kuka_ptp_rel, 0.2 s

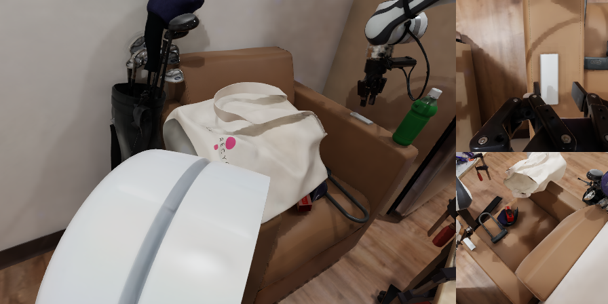R joints -35 49 -1 -85 -4 122 -16, 525 -392 73, -21 6 -98, 29 96 0, 46. Camera 279 680 482, 53 -60 -60, -70 -71 9

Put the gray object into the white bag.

PTP_REL {A1 0.12, A2 -0.08, A3 -0.12, A4 -0.18, A5 0.11, A6 0.14, A7 -0.06}
GRIP(45.4)
